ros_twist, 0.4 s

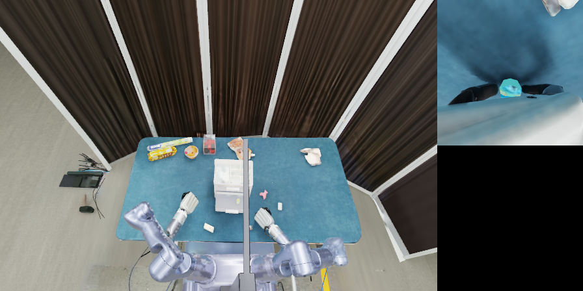R 300 -209 13, 33 -27 -91, 63 77 0, 32, tips -3 93 114, -15 121 138, -22 85 85, -38 77 76, -54 79 68. L 356 239 97, 35 31 -88, 73 -68 5, 36, tips -6 91 116, 8 122 141, 19 82 84, 31 76 70, 49 80 63. Camera -117 45 1411, 54 1 -84, 0 -100 -1

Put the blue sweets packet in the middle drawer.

right_twist: {linear: {x: 0.000, y: 0.001, z: -0.005}, angular: {x: 0.00, y: 0.00, z: 0.00}}
right_gripper: {position: 0.028}
right_thumb: {thumb_x: 0.000, thumb_y: 0.000, thumb_z: 0.000}
right_index: {index_x: 0.000, index_y: 0.000, index_z: 0.000}
right_middle: {middle_x: 0.000, middle_y: 0.000, middle_z: 0.000}
right_ring: {ring_x: 0.000, ring_y: 0.000, ring_z: 0.000}
right_little: {little_x: 0.000, little_y: 0.000, little_z: 0.000}
left_twist: {linear: {x: 0.001, y: 0.102, z: -0.069}, angular: {x: -0.02, y: 0.10, z: 0.41}}
left_gripper: {position: 0.044}
left_thumb: {thumb_x: 0.000, thumb_y: -0.001, thumb_z: 0.003}
left_index: {index_x: 0.000, index_y: 0.002, index_z: 0.001}
left_middle: {middle_x: 0.000, middle_y: 0.000, middle_z: 0.000}
left_ring: {ring_x: 0.000, ring_y: 0.000, ring_z: 0.000}
left_little: {little_x: 0.000, little_y: 0.000, little_z: 0.000}
